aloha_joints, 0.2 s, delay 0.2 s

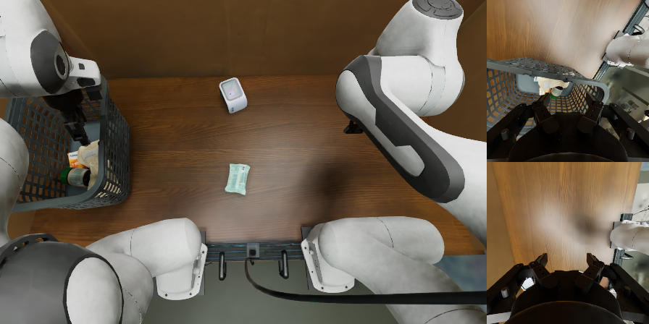R joints 0 -41 0 -153 0 113 46, 335 -260 332, 2 0 -100, -100 2 -2, 85. L joints 13 -26 8 -139 19 103 38, 315 457 340, -25 18 -95, -91 -38 17, 77. Camera 7 38 907, 33 -1 -94, -4 -100 0
[0.233, -0.454, 0.140, -2.434, 0.333, 1.793, 0.660, 0.90, -0.005, -0.722, 0.002, -2.673, 0.000, 1.978, 0.797, 1.00]

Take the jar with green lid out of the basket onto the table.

[0.295, -0.246, 0.435, -2.379, 0.344, 2.092, 1.171, 0.91, -0.005, -0.722, 0.002, -2.673, 0.000, 1.978, 0.797, 1.00]
